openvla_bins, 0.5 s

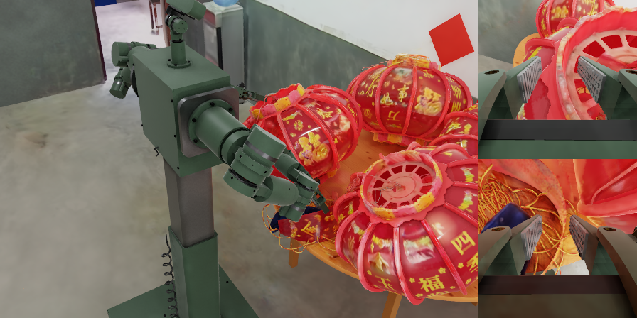R 332 194 1770, 52 69 50, 42 31 -85, 37. L 108 -281 2082, 89 17 42, 41 8 -91, 49. Base. Head 0 34. Camera 1298, 0 -83 -56

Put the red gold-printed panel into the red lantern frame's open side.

131 131 131 128 128 128 117 132 129 130 128 128 128 149 128 128 128 128 128
